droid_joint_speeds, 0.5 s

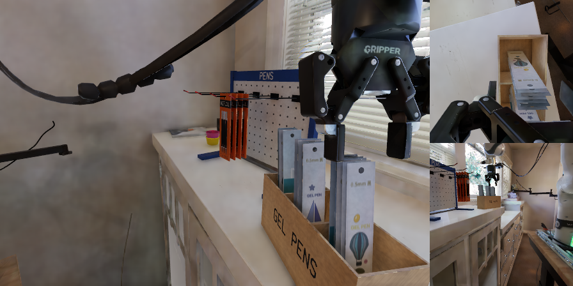R joints -13 4 -26 -101 -8 107 -92, 436 -402 195, -10 -14 -99, -82 57 0, 70. Camera 163 -463 272, 66 70 -27, 73 -68 0

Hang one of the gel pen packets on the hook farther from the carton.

[-0.01, 0.01, 0.00, -0.06, 0.00, 0.07, 0.01, 0.20]
